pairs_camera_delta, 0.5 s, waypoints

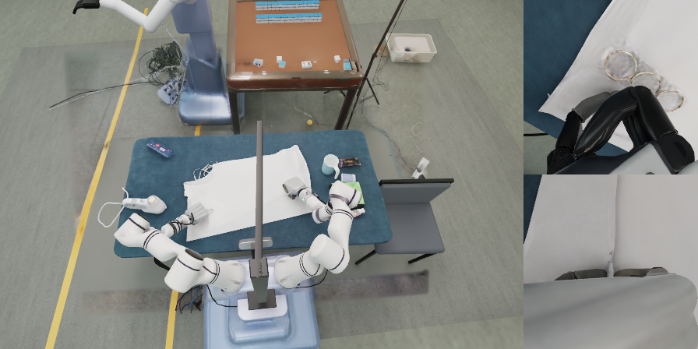R 141 105 1478, -36 58 73, -48 -79 38, 8, tips -13 99 110, -31 110 139, -28 70 86, -43 79 73, -62 80 69. L -321 234 1429, 4 65 76, 70 -56 44, 0, tips 13 99 104, 41 101 135, 33 78 77, 44 84 63, 57 82 49. Camera 1375, -1 -47 -88

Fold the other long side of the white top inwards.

R: position x=+2 y=+52 z=-26 rotation rx=+0.0 ry=+1.5 rz=+4.7 grip=-8 thumb thumb_x=+0 thumb_y=+0 thumb_z=+1 index index_x=+0 index_y=+0 index_z=+0 | L: position x=-5 y=+23 z=-10 rotation rx=-0.2 ry=+2.2 rz=+4.7 thumb thumb_x=+0 thumb_y=+0 thumb_z=+0 index index_x=+0 index_y=+0 index_z=+0 little little_x=+0 little_y=+0 little_z=+0
